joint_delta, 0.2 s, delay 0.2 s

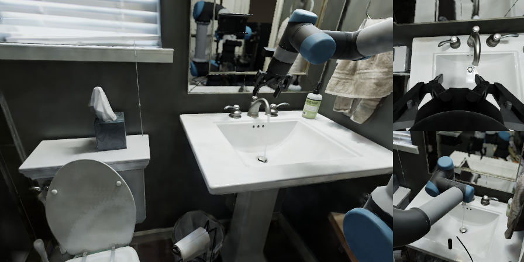R joints -193 -87 105 -127 -84 -4, 593 25 288, 33 2 -94, -14 -99 -7, 85. Camera -76 580 512, 83 -33 -44, -35 -94 5

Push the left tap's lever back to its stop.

R553654471277528388500
